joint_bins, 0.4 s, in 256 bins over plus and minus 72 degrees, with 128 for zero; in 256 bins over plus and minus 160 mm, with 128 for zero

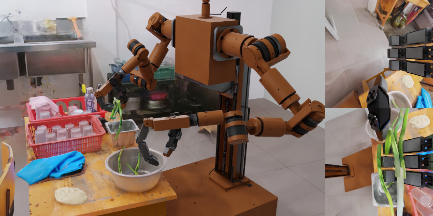R joints 128 -96 -116 -107 -18 102 43, 437 -109 258, -56 53 -64, -12 72 69, 12, tips -135 -60 124, -114 -76 116, -88 -100 115, -68 -127 103. L joints -74 -40 -109 112 -105 -26 -113, 532 444 267, -9 23 -97, 94 35 -1, 37, tips -134 62 126, -134 107 126, -108 131 124, -83 155 113. Torso joints 518. Base. Camera 1163 1522 913, -48 -81 -34, -86 51 0

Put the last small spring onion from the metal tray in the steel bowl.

128 128 128 128 128 128 128 24 128 128 128 128 128 128 128 128 128 128 128 128 128 128 128 128 128 128 128 76 128 128 128 128 128 128 128 128 128 128 128 128 128 131 144 128
